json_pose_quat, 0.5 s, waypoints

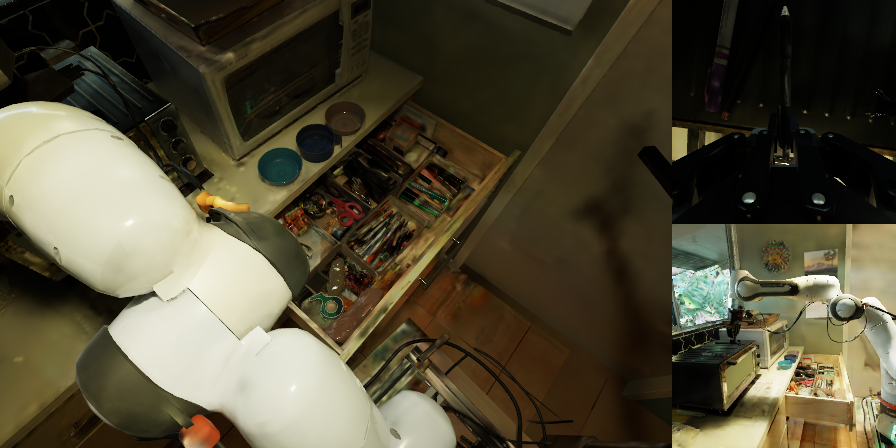R 749 118 540, 22 7 -97, 29 -96 0, 14. Camera 78 -5 1027, 37 -32 -87, -65 -76 -1
{"arm": {"position": [0.749, 0.118, 0.540], "rotation": [0.017, -0.982, -0.148, -0.114], "gripper": 0.014}}

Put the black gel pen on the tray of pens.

{"arm": {"position": [0.620, -0.040, 0.545], "rotation": [0.033, -0.943, -0.315, -0.099], "gripper": 0.000}}
